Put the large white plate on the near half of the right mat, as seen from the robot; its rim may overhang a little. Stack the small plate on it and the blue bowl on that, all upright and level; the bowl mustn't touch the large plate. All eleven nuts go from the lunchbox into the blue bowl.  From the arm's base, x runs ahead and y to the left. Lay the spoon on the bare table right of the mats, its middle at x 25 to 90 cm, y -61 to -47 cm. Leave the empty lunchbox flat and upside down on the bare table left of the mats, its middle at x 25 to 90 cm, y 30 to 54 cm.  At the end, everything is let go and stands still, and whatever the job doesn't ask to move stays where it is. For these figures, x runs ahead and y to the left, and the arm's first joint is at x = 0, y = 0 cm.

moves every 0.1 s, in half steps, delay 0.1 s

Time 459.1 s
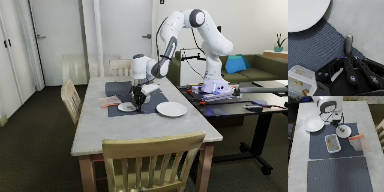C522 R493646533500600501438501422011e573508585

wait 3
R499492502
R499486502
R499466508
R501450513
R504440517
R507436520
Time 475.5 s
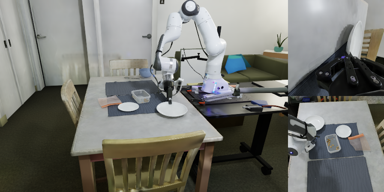C522 R547641553500557418500418443006e578497634

R500492500
R499484502
R497464507
R493444512
R490432513
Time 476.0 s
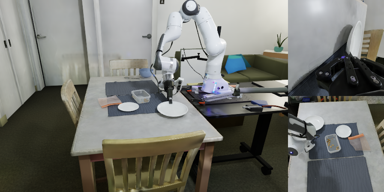C522 R547639554501557418500418443006e581495633

R490424515
R492434514
R494446510
R495464507
R494476504
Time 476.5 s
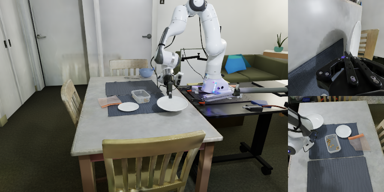C522 R547631556501558418500418442006e589487628

R493484501
R490486498
R488486497495502502495
R486486497494502504495
R487488499
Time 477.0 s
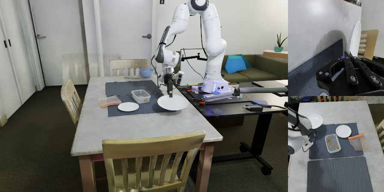C522 R548630556501558418500418442006e590486627

R489492500
R492496499
R494498498
R495500496
R497500497
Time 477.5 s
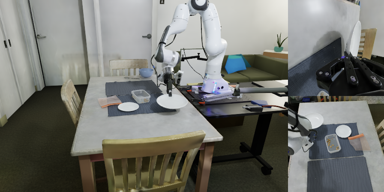C522 R546628556500556417500417444006e591486628

hold
hold
hold
hold
R497486525500506500495
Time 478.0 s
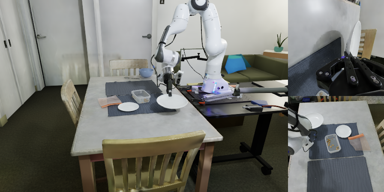C522 R546628556500556417501417444006e592485628

R497470551500510500495
R496456600500518500495
R501448641501524498495
R508458673503528497495
R513472686504528495495
R514484685502528494495
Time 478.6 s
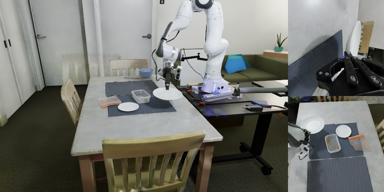C522 R543622576488555417497416445006e601481628

R510492679500528494495
R498496672499528493495
R488498668497528492495
R469498667496526494495
R457502666494526493495
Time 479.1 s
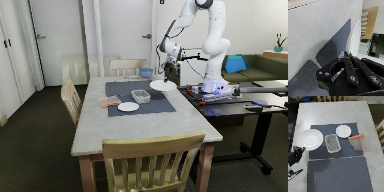C522 R542620610472556422487417446006e608479634

R442508664494526493495
R434512663492526493495
R429526659492526493495
R426538656492526493495
R429562650490526492495
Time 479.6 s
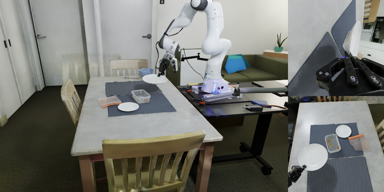C522 R530618641458555428478417449006e607484645

R430584646490526492495
R435600635490524492495
R438610626491524494495
R451606595494520493495
R465598566494516493495
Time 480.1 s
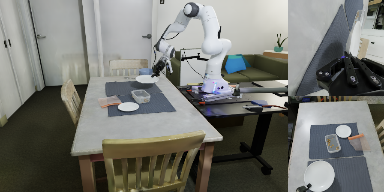C522 R518631668447553434471415456006e600497662

R479578537496510494495
R487558521499506493495
R492540514500504494495
R497528512502504494495
R498522510502504494495
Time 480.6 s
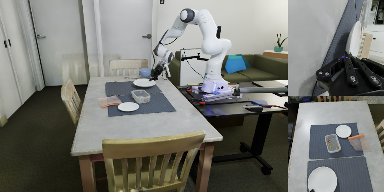C522 R515638671446552434469414458006e596505668

R501522507502504494495
R501522507500504494495
R502522505500504494495
R501520503500504494495
R501516503
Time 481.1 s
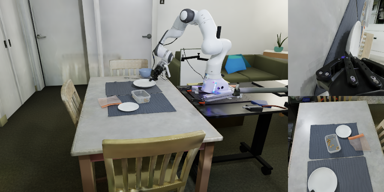C522 R515640672445553435468415458006e596506668

R499508502
hold
hold
hold
hold
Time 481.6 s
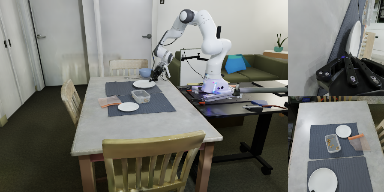C522 R515641673446553435466416459006e595506669

hold
hold
R503500499500498500517
R503500499500498500517
R510492508500498500515
R516486513500498500506
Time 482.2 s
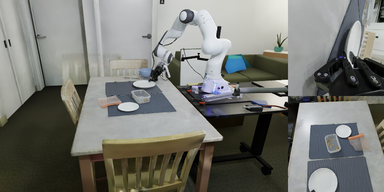C522 R515641673445554436466416458023e596506668

R523474513504500495500
R529464509506500490500
R521462480516500476500
R515464448526500463500
R503470413535502450500
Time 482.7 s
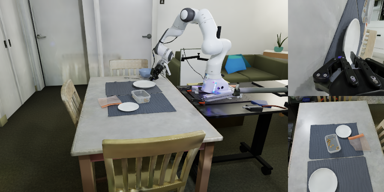C522 R515637676447560440459420456022e596501662

R495472388543502442500
R494474375546502439500
R496476377548504440500
R499478390548506446500
R500482403545508451500
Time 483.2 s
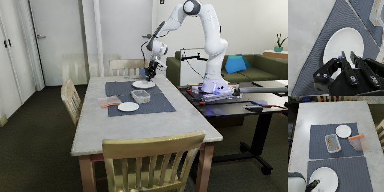C522 R509633653475588459434454441022e592489641

R501484412544510460500
R497486417545512464500
R491486415546512471500
R487486410548512478500
R481484404549514485500
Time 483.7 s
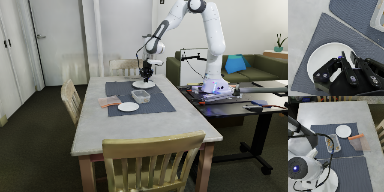C522 R505631636495599484423486437022e590486624

R476484400549514492500
R468482397550516499500
R467482396551516503500
R465484395552516510500
R460486396554516515500
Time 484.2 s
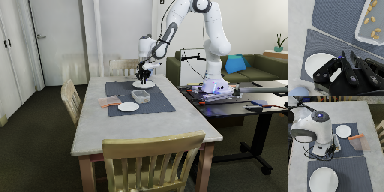C522 R499626611497598518416508446022e591486606

R454490395555516524500
R450492394557516530500
R447492397559514537500
R444492398560512539500
R445496411554508537500
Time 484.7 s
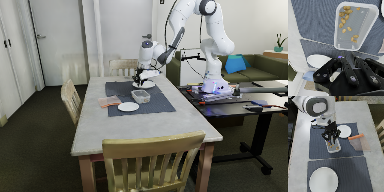C522 R492621588483585550409506459022e591490588

R448498425547506532500
R455502452538504524500
R461504474528502516500
R468506494519500507500
R475506507514498503500
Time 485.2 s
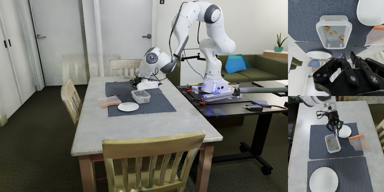C522 R488620576474570566407500464022e590498574

R484506513509498499500
R491506511507496499500
R494508509508496497500
R497508507508496497500
R498508506505496498500
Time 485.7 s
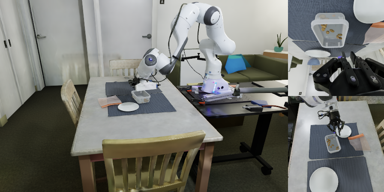C522 R485619576473568569407499464022e589500572

R499508502
R500504500
hold
hold
hold
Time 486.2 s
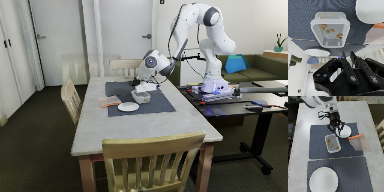C522 R485620577472566570407500463022e589501571

hold
hold
hold
R502510501501500498522
R500520500501500498522
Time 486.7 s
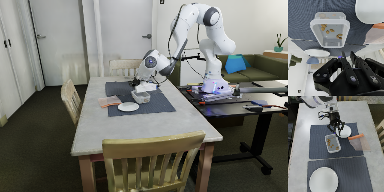C522 R485620577472566570407500463024e589501571

R500542500501500498518
R497560501500502500509
R496568500
R493570497
R491562494
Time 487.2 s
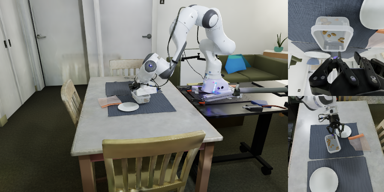C522 R486627578474566571407503463044e587504570

R492556493
R492546493494502504500
R492540493494502504500
R494530493494502504500
R494524493494502504500
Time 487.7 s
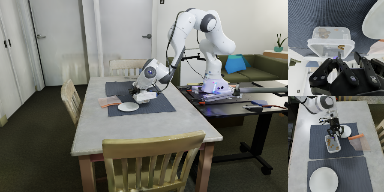C522 R485635578474566571407503463044e584509568

R497518492496502505500
R497514492497502503500
R497512492497502503500
R496512494497502503500
R498510495497504503500
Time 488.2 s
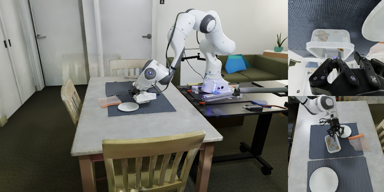C522 R485636578473566571407503462044e583510567

R497510497495504502500
R499508497
R499506497
hold
hold
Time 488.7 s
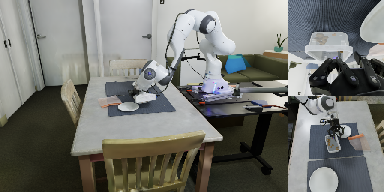C522 R485637577474567570407501464044e583511567

hold
hold
hold
R501498503502498501460
R501498503502498501460
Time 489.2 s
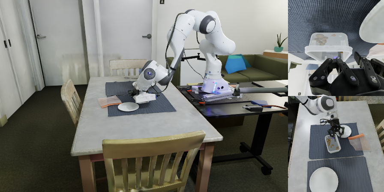C522 R485637577474567570407501464043e583511567

R501498503502498501460
R501498503502498501469
R502498501502498501479
R502498501502498501489
hold
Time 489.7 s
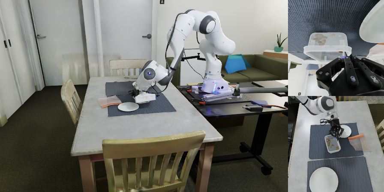C522 R485637577474567570407501464005e583511567

hold
hold
hold
hold
hold
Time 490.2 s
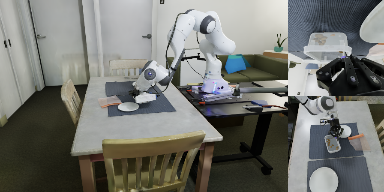C522 R485637577473566570407501463005e583511567

hold
R501492503
R500486504
R503464510
R504444512
R506432511
R508424512
